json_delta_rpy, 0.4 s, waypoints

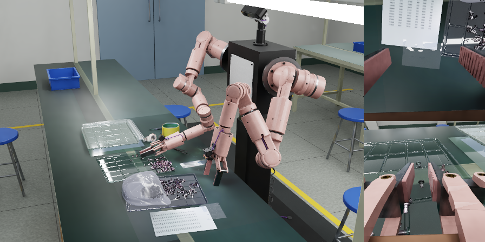R 494 -56 29, 94 -10 -33, -11 -99 0, 19. L 381 446 121, 25 2 -97, 0 -100 -2, 81. Camera 935 1677 837, -32 -88 -34, -94 34 0

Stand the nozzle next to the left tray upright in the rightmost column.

{"right": {"position": {"x": 1.0, "y": 1.0, "z": -16.6}, "rotation": {"roll": -0.3, "pitch": -1.0, "yaw": -0.1}}}
